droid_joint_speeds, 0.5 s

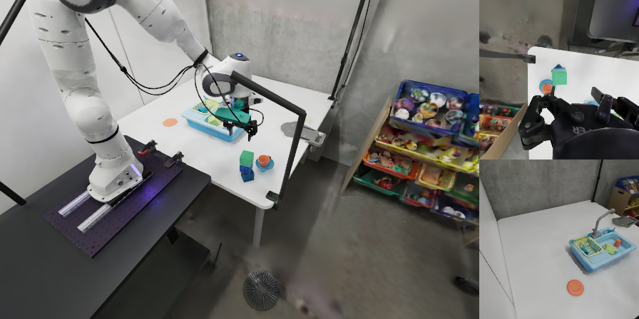R joints -21 11 -24 -135 5 145 -54, 360 -362 250, -1 -1 -100, -10 100 -1, 87. Camera -265 -733 848, 60 36 -71, 51 -86 -1

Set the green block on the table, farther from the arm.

[-0.05, 0.08, 0.01, 0.06, 0.07, 0.01, -0.10, 0.01]
